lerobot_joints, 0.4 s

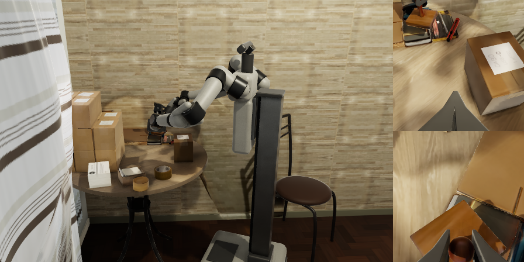R joints -32 33 -23 -64 13 18 -49, 655 -250 133, 46 52 -72, 75 -66 0, 20. L joints -30 60 -46 -110 36 4 -44, 484 60 226, 14 -87 -47, -99 -17 1, 0. Torso joints 686. Base. Camera -341 1728 883, 33 -88 -34, -94 -35 0
{"right_j1.pos": -32.1, "right_j2.pos": 33.2, "right_j3.pos": -22.8, "right_j4.pos": -63.6, "right_j5.pos": 12.8, "right_j6.pos": 18.3, "right_j7.pos": -49.3, "right_grip.pos": 22, "left_j1.pos": -30.1, "left_j2.pos": 60.2, "left_j3.pos": -46.0, "left_j4.pos": -110.0, "left_j5.pos": 35.8, "left_j6.pos": 3.9, "left_j7.pos": -43.7, "left_grip.pos": 0, "t1.pos": 686.4, "forward.pos": 0.0, "left.pos": 0.0, "turn_left.pos": 0.0}

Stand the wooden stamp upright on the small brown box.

{"right_j1.pos": -33.5, "right_j2.pos": 48.7, "right_j3.pos": -29.5, "right_j4.pos": -85.9, "right_j5.pos": 23.2, "right_j6.pos": 22.9, "right_j7.pos": -52.1, "right_grip.pos": 0, "left_j1.pos": -30.1, "left_j2.pos": 60.2, "left_j3.pos": -46.0, "left_j4.pos": -110.0, "left_j5.pos": 35.8, "left_j6.pos": 3.9, "left_j7.pos": -43.7, "left_grip.pos": 0, "t1.pos": 686.4, "forward.pos": 0.0, "left.pos": 0.0, "turn_left.pos": 0.0}
